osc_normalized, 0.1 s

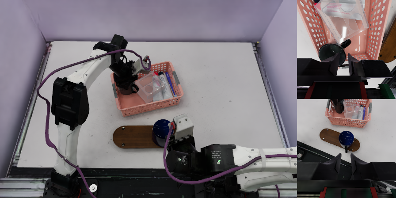R 121 -82 183, 79 30 -54, 36 -93 0, 35. L 430 103 93, 7 -44 -89, -99 -13 -1, 28. Camera -167 0 952, 52 1 -86, 0 -100 -1

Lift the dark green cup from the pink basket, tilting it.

[0.000, 0.000, 0.000, 0.000, 0.000, 0.000, 0.17, -0.001, 0.000, -0.014, 0.000, 0.000, 0.000, 0.34]
